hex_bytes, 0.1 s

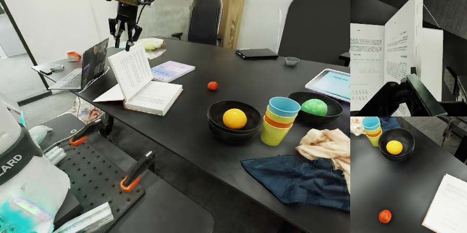R -222 180 746, -28 93 -21, -92 -21 32, 45. Camera 405, -1 59 81, 100 2 0

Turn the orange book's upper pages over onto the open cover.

7E28828637E18007F1807
